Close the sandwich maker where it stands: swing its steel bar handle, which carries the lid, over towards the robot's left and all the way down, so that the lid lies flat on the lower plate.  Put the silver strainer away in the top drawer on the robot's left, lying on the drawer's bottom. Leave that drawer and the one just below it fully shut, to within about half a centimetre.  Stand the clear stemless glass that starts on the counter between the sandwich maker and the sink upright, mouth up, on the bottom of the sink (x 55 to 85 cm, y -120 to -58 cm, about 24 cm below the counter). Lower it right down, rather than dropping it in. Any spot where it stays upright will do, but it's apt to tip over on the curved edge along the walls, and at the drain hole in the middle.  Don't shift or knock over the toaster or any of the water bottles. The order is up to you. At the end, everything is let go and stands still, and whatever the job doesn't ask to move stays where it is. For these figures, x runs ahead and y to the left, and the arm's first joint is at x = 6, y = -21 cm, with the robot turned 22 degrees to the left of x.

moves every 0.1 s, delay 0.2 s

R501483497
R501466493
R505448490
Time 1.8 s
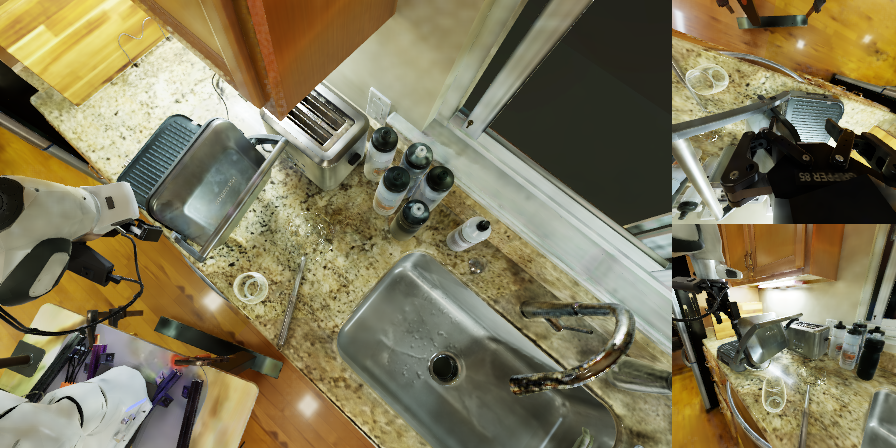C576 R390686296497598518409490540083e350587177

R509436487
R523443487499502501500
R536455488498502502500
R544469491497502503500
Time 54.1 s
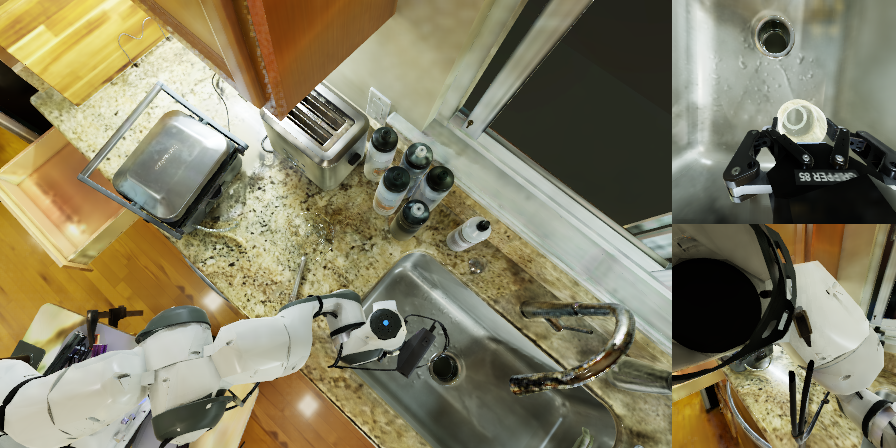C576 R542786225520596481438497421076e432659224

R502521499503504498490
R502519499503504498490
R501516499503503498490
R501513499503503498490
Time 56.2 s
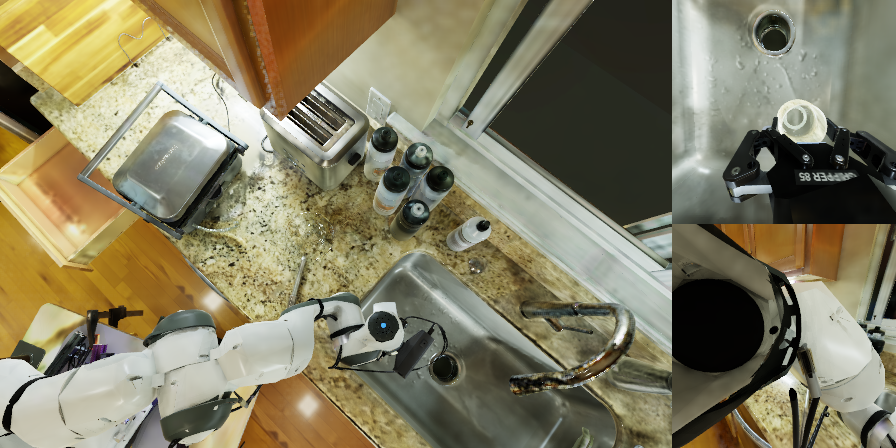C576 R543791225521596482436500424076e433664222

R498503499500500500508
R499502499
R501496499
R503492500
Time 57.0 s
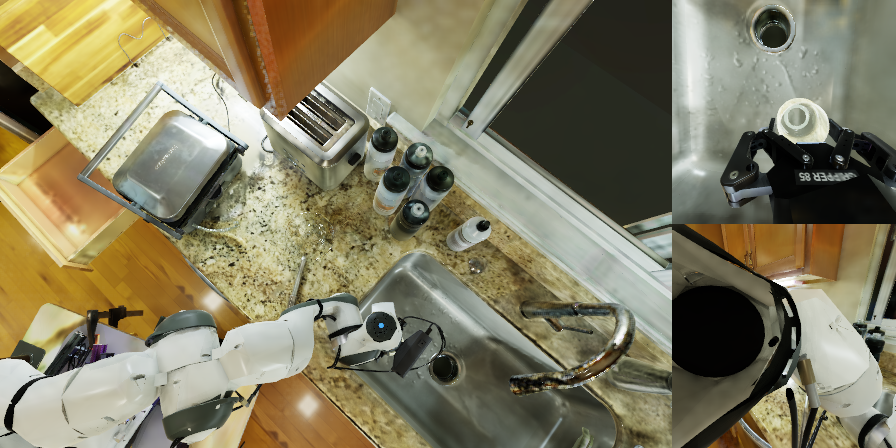C576 R542794225522596483436501423084e433666222

R497497499
R496485499
R495472499
R494455499
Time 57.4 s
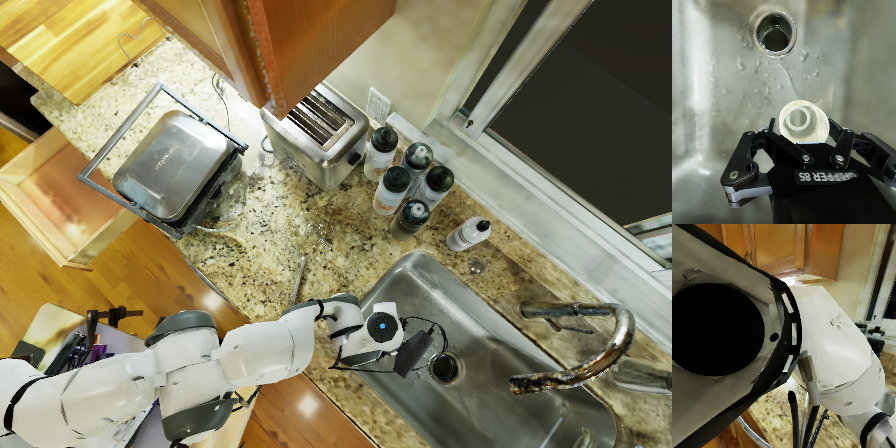C576 R544792226523596483436501424084e433664222

R492443499
R488431501499499503500
R483424503499499503500
R480420504499499504500
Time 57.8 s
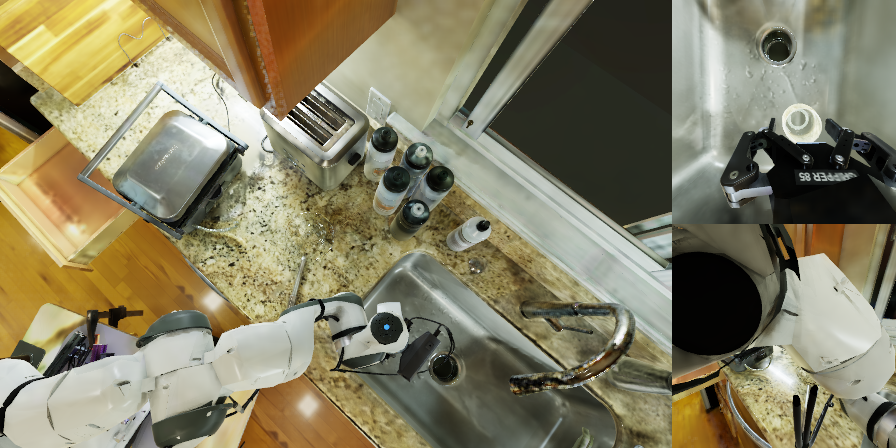C576 R546781225524596483435502424084e432656222

R477419505499498504500
R477420504499498503500
R477422503499498503500
R474429503499500503500
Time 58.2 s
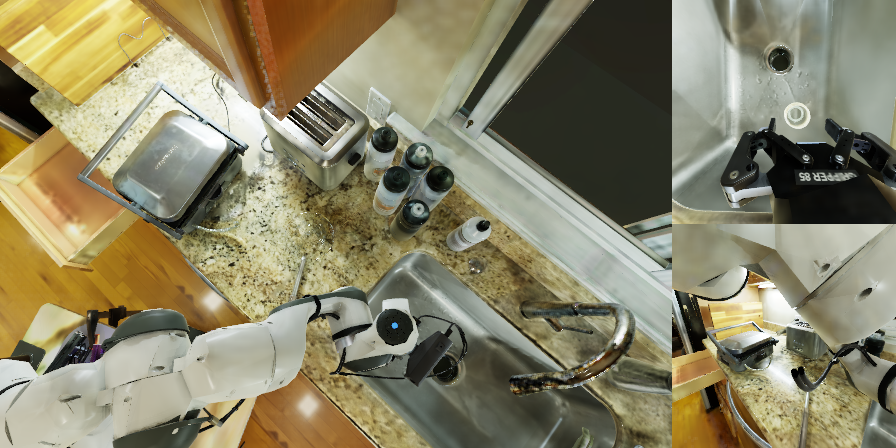C576 R545757227523596483434502425084e428639222

R471434505500502503500
R464447508501506503500
R458458511502510503500
R452471514503514502500
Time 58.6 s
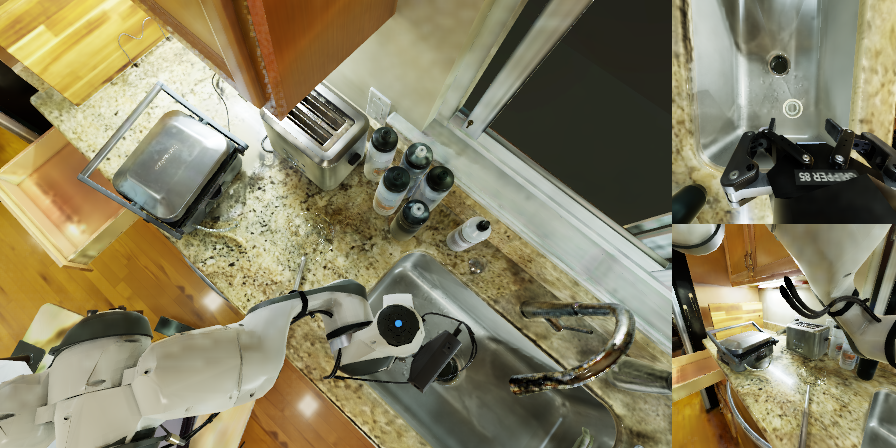C576 R541735229521596483433502425084e420624222

R449481516503517502500
R447489516504519502464
R446493516504520502464
R447496515505520502467
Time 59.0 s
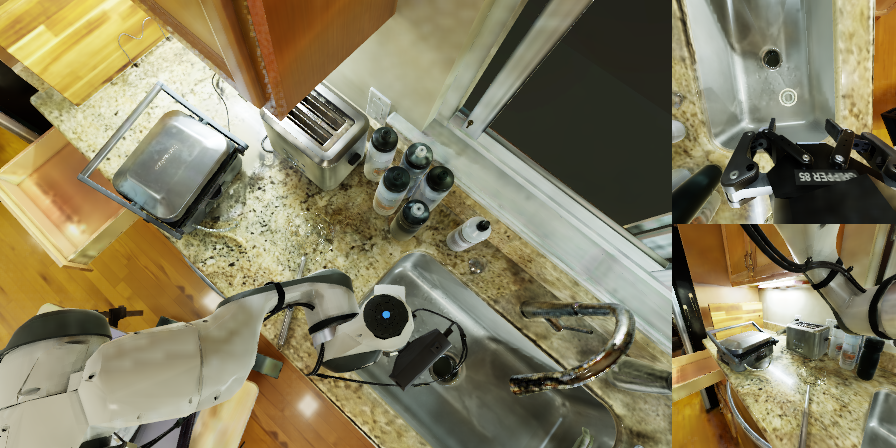C576 R530725233517597483424502435082e412614222

R447496515506521502476
R448496516506521502485
R448495517507522502494
R448494518507522502500
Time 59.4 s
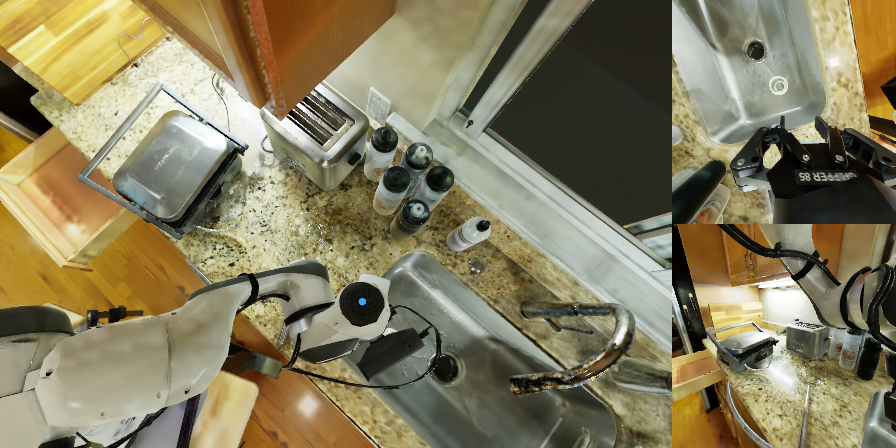C576 R516724238513598484413503451050e405607223

R448494519507522502500
R449494519507522502500
R449494519507522502500
R450494519508522501500
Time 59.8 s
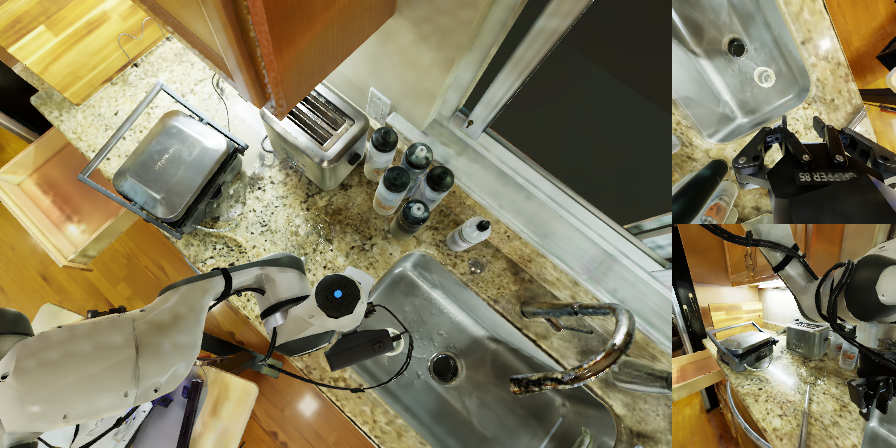C576 R503724243508599486405503470047e398602222

R450493518508522501500
R451493519508522501500
R453493519508522501500
R457494519508520500500
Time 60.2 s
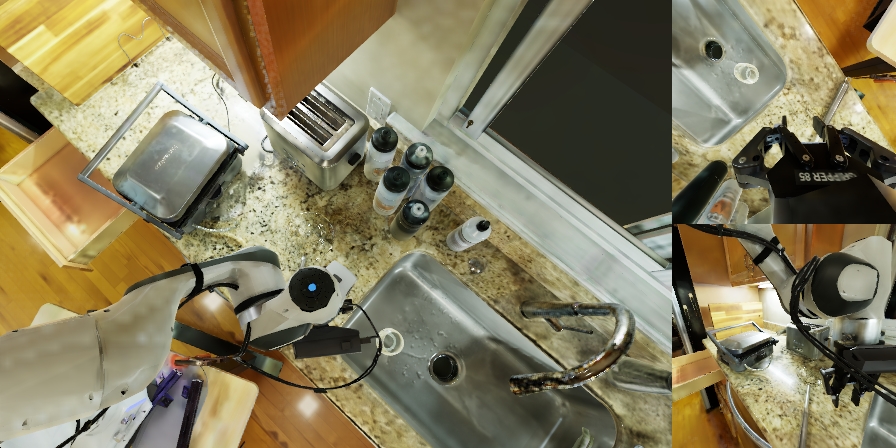C576 R489723249503599489400502491047e391597220

R460495518508519500500
R467497516507517499500
R472499514507515499500
R478504512506513499500
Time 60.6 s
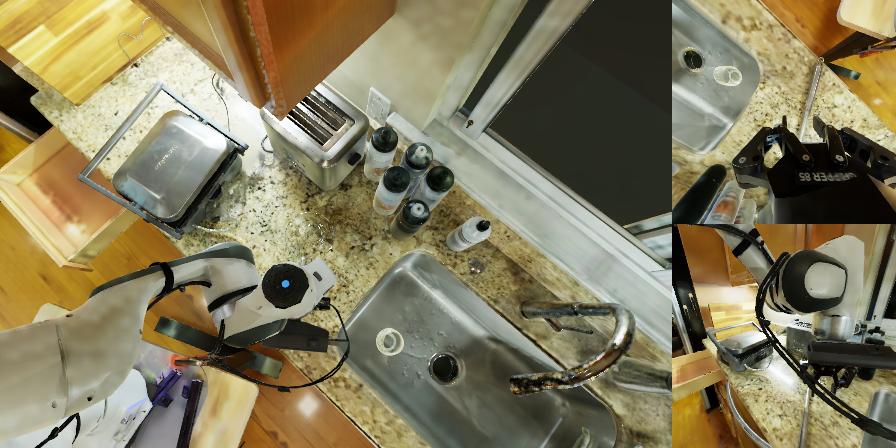C576 R475722253499600493400500510047e385593217

R482508511506511499500
R489507509505508498500
R495509508504506498500
R499509508503504498500
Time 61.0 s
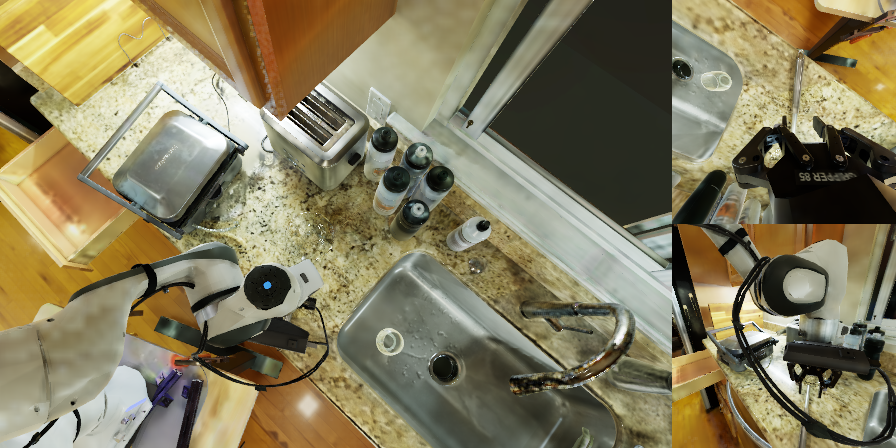C576 R468724255498600496402499520047e381591215

R502509508503504498500
R503508508503503498500
R505510508503503498500
R506511508503502498500
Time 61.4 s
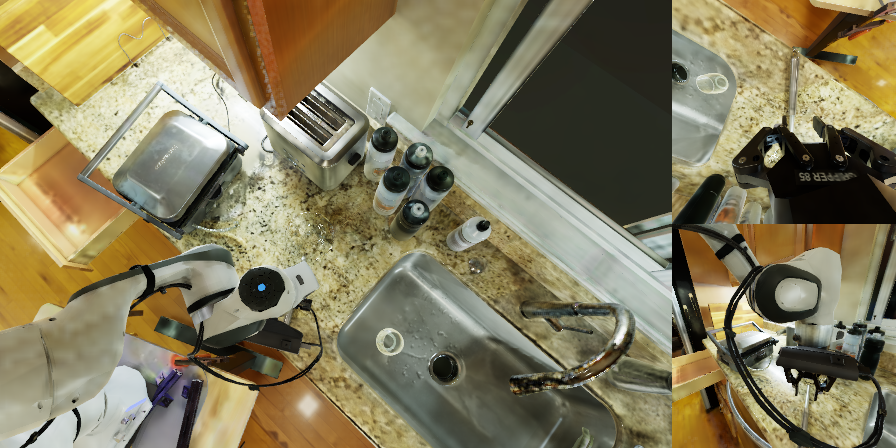C576 R466727255499600497403499523047e381591215

R506513508503502499500
R507513507502502499500
R508511507
R508508507
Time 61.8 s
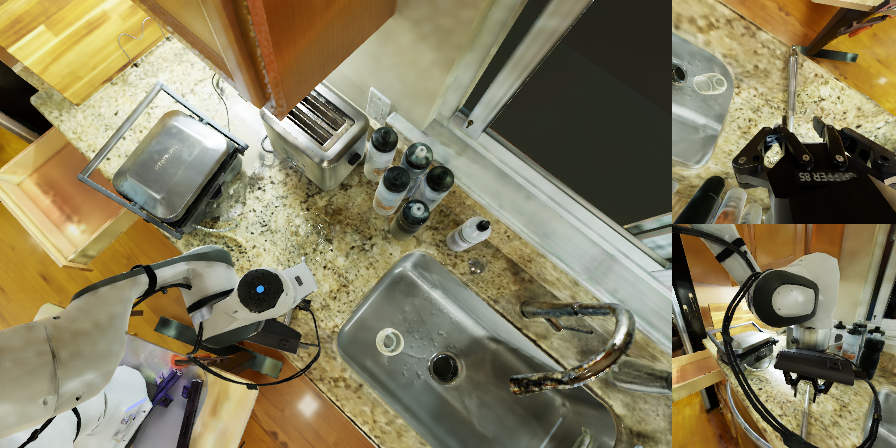C576 R465729256499600498403499524047e382591216

R509505507502501498500
R509504507503501498500
R509503507503501498500
R508503507502501498500
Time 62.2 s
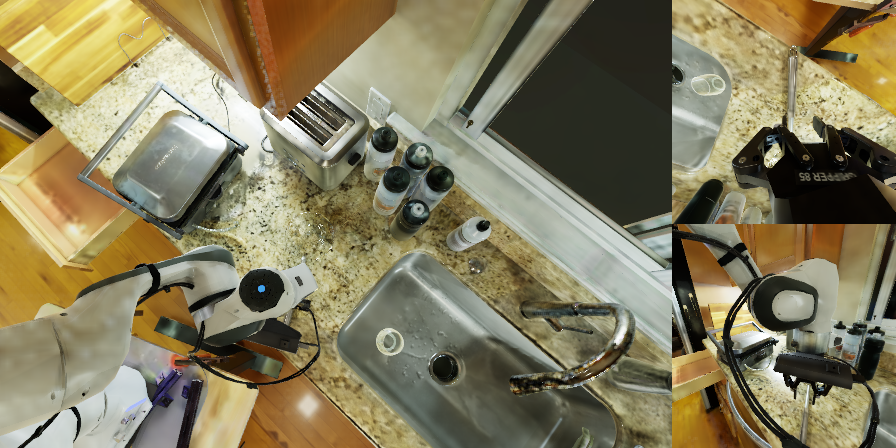C576 R465730256498600497403499524047e382592217

R507503505
R505503504
R504501503
R503500502
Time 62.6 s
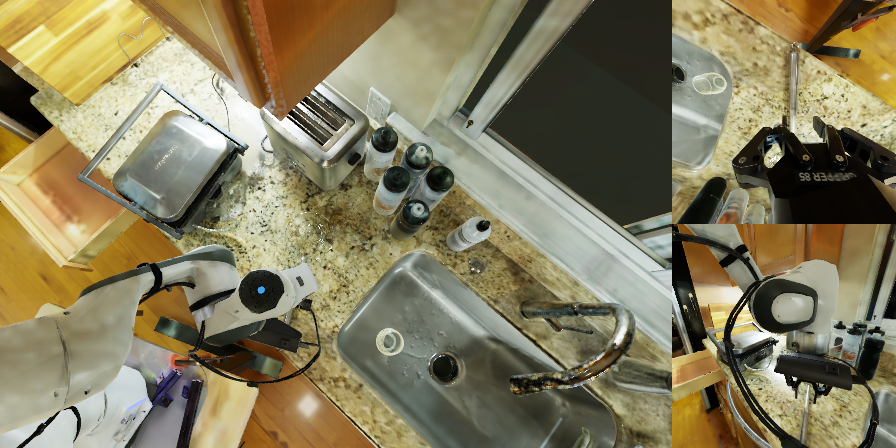C576 R466731257500600499403500526047e383592217

R503499501
R502499500
hold
hold
